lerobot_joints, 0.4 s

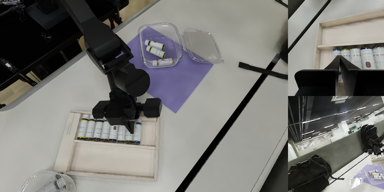R joints -9 148 119 -24 14 44, 613 -136 50, 53 -33 -78, -76 -59 -26, 0. Camera 730 -216 544, -30 33 -89, 74 67 0
{"j1.pos": -8.7, "j2.pos": 148.5, "j3.pos": 118.8, "j4.pos": -24.1, "j5.pos": 14.3, "j6.pos": 43.9, "grip.pos": 0}

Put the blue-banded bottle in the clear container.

{"j1.pos": -8.3, "j2.pos": 149.7, "j3.pos": 117.6, "j4.pos": -21.8, "j5.pos": 14.6, "j6.pos": 44.5, "grip.pos": 0}
